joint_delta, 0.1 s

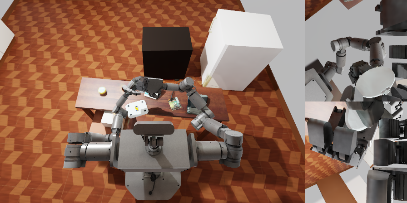R joints -51 105 -126 68 116 -54 49, 461 78 311, 49 55 -67, -20 -68 -70, 0, tips -61 -83 120, -60 -93 117, -31 -90 88, -5 -90 65. L joints -101 -105 -99 62 -119 -66 -137, 452 67 281, -71 -66 26, 70 -71 9, 60, tips -58 77 133, -71 149 129, -44 165 129, -11 105 33. Camera -151 7 1247, 46 -1 -89, -1 -100 0

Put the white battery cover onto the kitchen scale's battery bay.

R499497498507500503505514t500502502i500500500m498486523r500500500 L500500500500500500501499t500500500i500500500r500500500
